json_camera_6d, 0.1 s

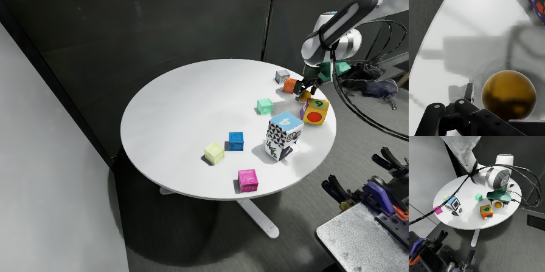R 469 -180 924, 8 71 70, -89 36 -26, 84. Camera 602, -8 -69 -71
{"arm": {"position": [0.469, -0.180, 0.924], "rotation": [0.442, 0.605, -0.663, -0.893, 0.365, -0.263], "gripper": 0.084}}

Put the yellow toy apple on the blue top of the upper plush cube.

{"arm": {"position": [0.470, -0.182, 0.929], "rotation": [0.444, 0.615, -0.651, -0.892, 0.370, -0.259], "gripper": 0.084}}
